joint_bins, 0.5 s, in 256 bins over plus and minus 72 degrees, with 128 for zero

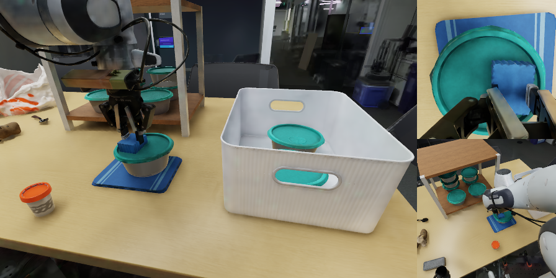R joints 26 -1 -9 -139 -2 137 -3, 458 135 88, -2 -2 -100, -37 93 -1, 36. Camera 174 -316 338, 71 54 -46, 59 -80 -2

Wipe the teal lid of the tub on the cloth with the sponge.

124 129 124 130 128 126 120 0
